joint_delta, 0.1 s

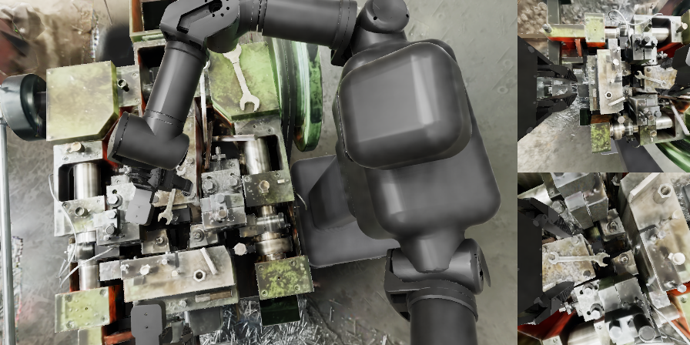R joints 80 -164 -79 -81 -65 74 32, 503 -49 6, 2 9 -100, 95 -32 0, 94. L joints 34 135 27 -95 51 13 -65, 482 290 142, -2 -21 -98, -100 8 0, 26. Camera 290 164 913, -4 -24 -97, -99 15 0

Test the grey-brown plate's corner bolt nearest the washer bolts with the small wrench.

R501498503500503496502460 L500500500500500500500501
